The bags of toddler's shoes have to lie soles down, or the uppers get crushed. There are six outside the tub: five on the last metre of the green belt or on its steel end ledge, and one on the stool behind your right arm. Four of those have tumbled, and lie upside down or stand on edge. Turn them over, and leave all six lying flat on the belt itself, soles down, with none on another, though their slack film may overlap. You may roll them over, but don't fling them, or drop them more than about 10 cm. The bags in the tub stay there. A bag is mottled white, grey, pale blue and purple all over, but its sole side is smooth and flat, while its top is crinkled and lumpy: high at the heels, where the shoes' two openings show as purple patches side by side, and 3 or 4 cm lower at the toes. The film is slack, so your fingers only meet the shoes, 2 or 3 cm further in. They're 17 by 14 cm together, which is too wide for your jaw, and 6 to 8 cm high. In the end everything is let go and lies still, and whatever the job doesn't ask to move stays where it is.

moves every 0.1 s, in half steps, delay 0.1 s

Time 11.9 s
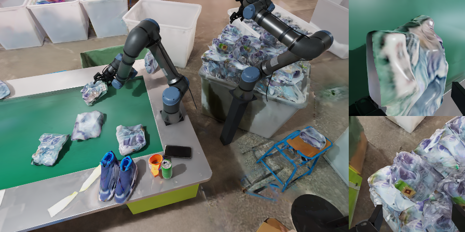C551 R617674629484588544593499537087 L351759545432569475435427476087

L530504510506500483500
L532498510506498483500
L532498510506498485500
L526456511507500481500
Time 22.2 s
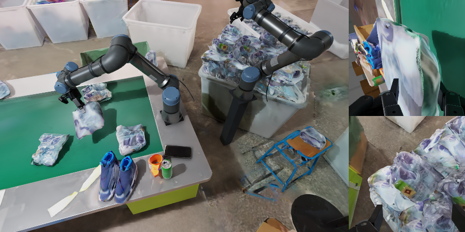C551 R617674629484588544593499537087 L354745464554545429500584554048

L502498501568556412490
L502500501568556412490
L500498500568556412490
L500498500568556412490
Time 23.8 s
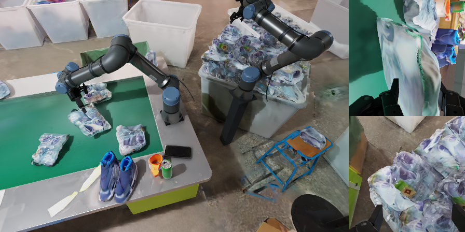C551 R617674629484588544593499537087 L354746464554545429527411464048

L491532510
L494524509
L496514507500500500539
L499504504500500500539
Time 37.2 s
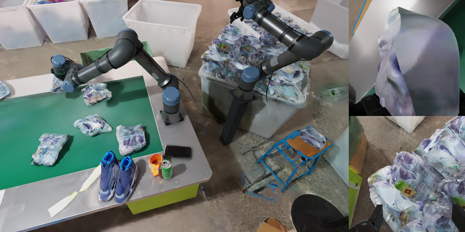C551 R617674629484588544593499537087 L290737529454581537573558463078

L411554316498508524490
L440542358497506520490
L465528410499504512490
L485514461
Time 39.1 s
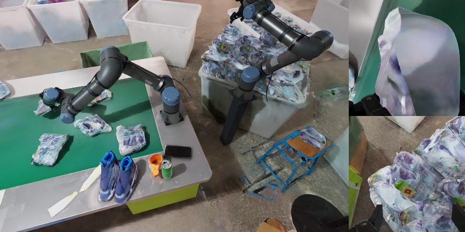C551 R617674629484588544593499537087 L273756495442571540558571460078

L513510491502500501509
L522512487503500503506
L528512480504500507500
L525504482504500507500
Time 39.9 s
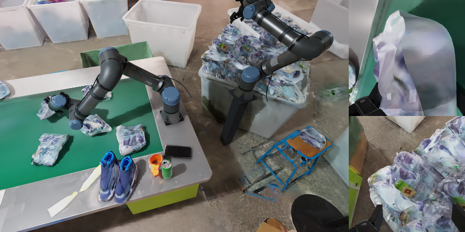C551 R617674629484588544593499537087 L281760490438565543554576463087

L521496485
L521490485501500502500
L528486480
L526486480
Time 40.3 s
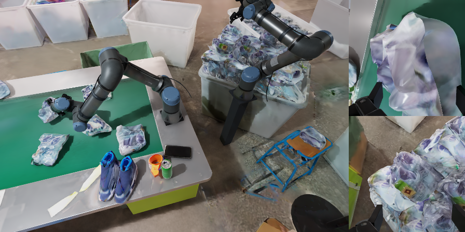C551 R617674629484588544593499537087 L285760488437564544553577464087

L528486480501500502500
L521448485492500490500
L518408488485500478500
L513372491477500469500
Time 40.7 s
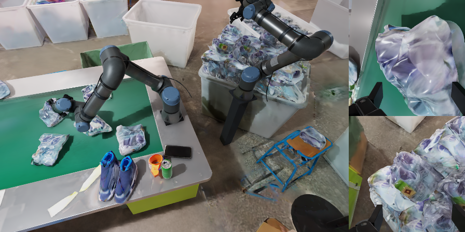C551 R617674629484588544593499537087 L289755485439566543555575463087

L513374491477500469500
L513374491477500469500
L515374491477500467500
L509418496485500479500
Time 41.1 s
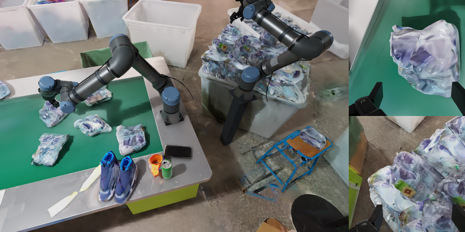C551 R617674629484588544593499537087 L291733483454583532568556454087

L504462499494500492500
hold
hold
hold
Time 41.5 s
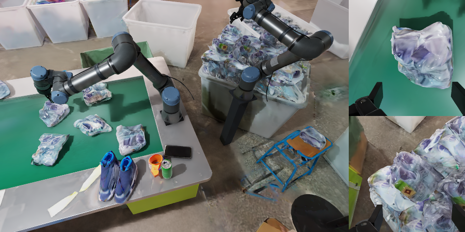C551 R617674629484588544593499537087 L292726482459587529571550451087

hold
R506500502
R519504505498508501500
R543508511497516503500
R566512515495524505500
R591514517493530504500
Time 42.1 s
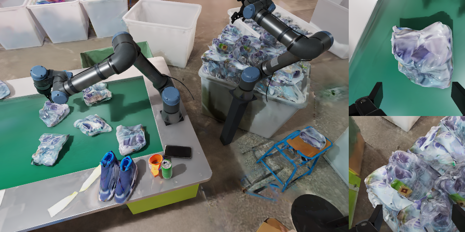C551 R622675630485589544595500531087 L292725482459586528571550451087

R609518516490538506500
R629518513492544508500
R644520504491548510500
R656522495491552512500
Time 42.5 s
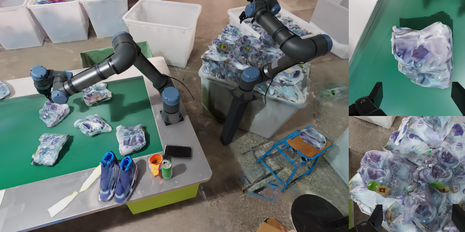C551 R642678633492590542600506507087 L292725482459587528572550451087

R664524483490556514500
R670522468494558515500
R671522454496558515500
R668522440498558516500
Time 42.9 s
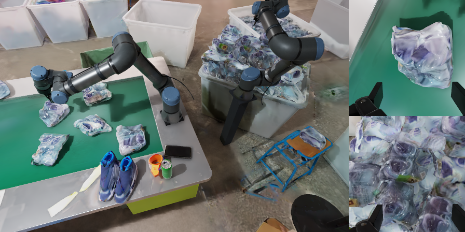C551 R672682629498592539595513473087 L292725482459587528572550451087

R661524428497556518500
R652522417500554516500
R639520412500552515500
R625516410503548513500
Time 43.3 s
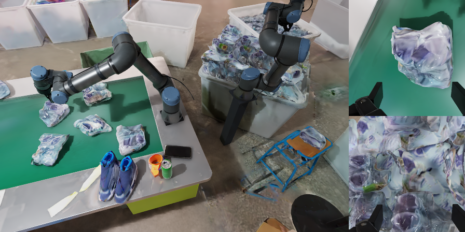C551 R700686616502593538578522442087 L292725482459587528572550451087

R606516412503544513500
R590512418503538511500
R570510429502532509500
R551506445502524507500
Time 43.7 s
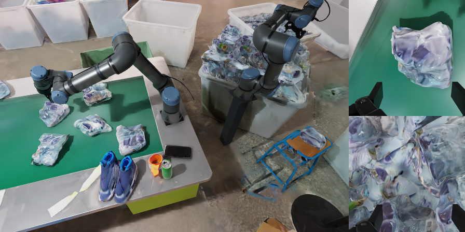C551 R719689601505592538558528424087 L292725482459587528572550451087

R529504466501514502500
R514500485
R503500497
hold
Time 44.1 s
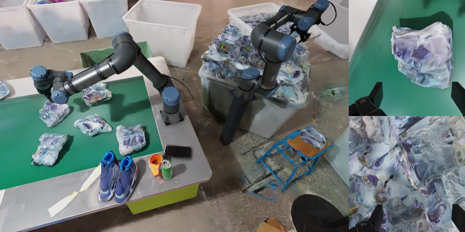C551 R724689595507592538551530419087 L292725482459587528572550451087

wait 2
R507504498501502502500
R527514492501508502500
R555532479503516505500
R586550462503524505500
R611568440504532509500
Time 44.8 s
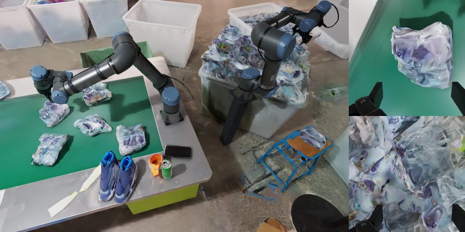C551 R730693593507592539545532417087 L292725482459587528572550451087

R629586416506540510500
R641604386510546511500
R644620351512550511500
R637634316512554511500
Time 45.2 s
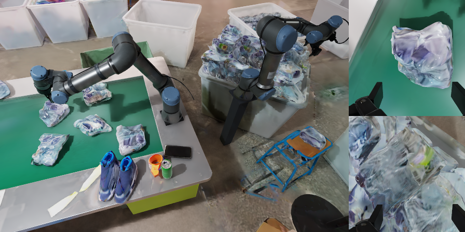C551 R753709576512591541521538410087 L292725482459587528572550451087

R620646285512558511500
R594658258514560510500
R563664240516560508500
R528606328511538505500
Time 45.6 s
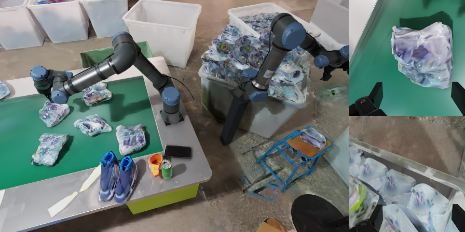C551 R774735537521588542486545412087 L292725482459587528572550451087

R506606326512538503500
R484616308512542503500
R482606324512540503500
R461600339510538503500
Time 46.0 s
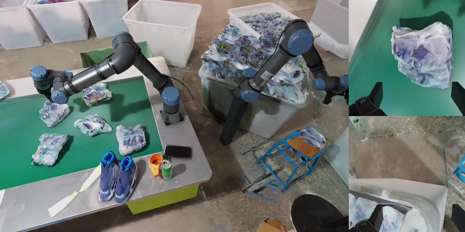C551 R775756502531586542463551423087 L292725482459587528572550451087

R441604336513538499500
R407640286515550500500
R396624318515544500500
R398606354511540499500
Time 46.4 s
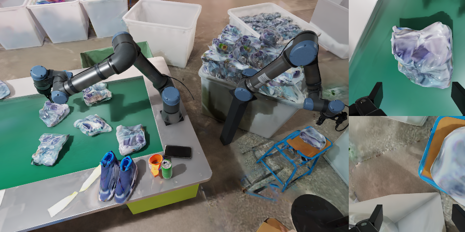C551 R764776471541583539445556439087 L292725482459587528572550451087

R407586387511534499500
R427564421507524498500
R452538453504514499500
R478518480
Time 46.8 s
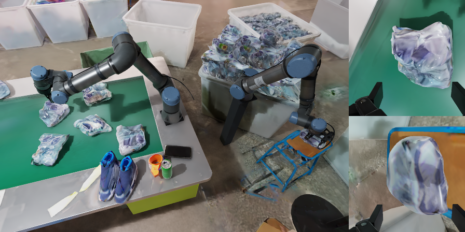C551 R748790451549580534435560454087 L292725482459587528572550451087

R495504497
hold
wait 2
R504512501503502497500
R508522502506502493500
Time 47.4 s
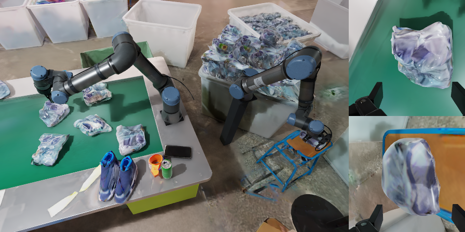C551 R747792450550580534434560455087 L292725482459587528572550451087

R510532503507502489500
R510532501507502489500
R510532501507504489500
R510532501506504491500
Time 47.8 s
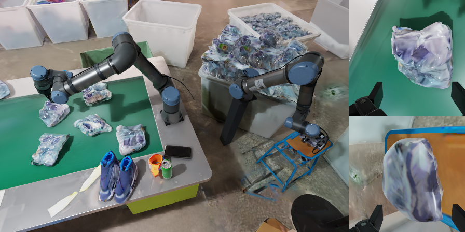C551 R748797450555575536437566458087 L292725482459587528572550451087

R510530503506502491500
R510532503506502491500
R510530501507502489500
R510532501507504489500
